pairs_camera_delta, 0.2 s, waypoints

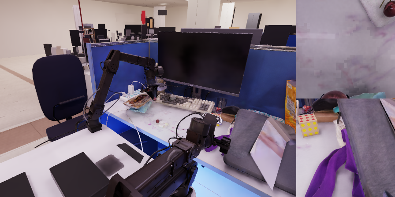R 276 154 703, 67 -3 74, 72 27 -64, 88. L 41 1 1115, 19 96 19, -67 27 -69, 18. Camera 554, 0 -92 -39

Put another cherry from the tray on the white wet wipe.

R: rotation rx=+0.0 ry=+0.0 rz=+0.0 | L: position x=+10 y=+10 z=-26 rotation rx=+0.8 ry=+1.2 rz=+0.7 grip=-2
